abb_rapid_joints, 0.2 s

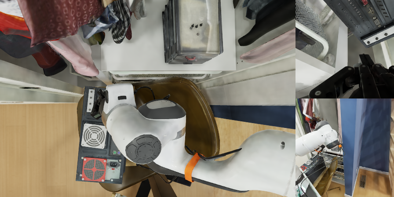R joints -30 68 60 -130 -123 150 49, 368 412 1, 21 46 -86, -94 35 -4, 6. Camera 372 317 731, 5 -7 -100, 37 -93 8
MoveAbsJ [-30.1,68.0,59.6,-130.2,-122.7,150.2,48.7], vmax, fine, tool0;
g_MoveTo 5.5;

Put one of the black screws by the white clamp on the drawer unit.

MoveAbsJ [-38.8,57.7,68.0,-137.2,-112.4,145.0,53.8], vmax, fine, tool0;
g_MoveTo 0.4;
